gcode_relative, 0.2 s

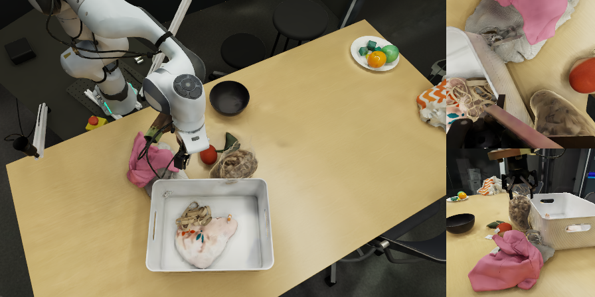R 539 -50 205, -2 -12 -99, -32 94 -10, 88. Camera 900 -280 1104, -30 33 -90, 74 68 0

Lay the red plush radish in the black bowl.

G91 G1 X-6.1 Y47.3 Z-24.3 A-2.2 B0.4 C13.3 S87.8
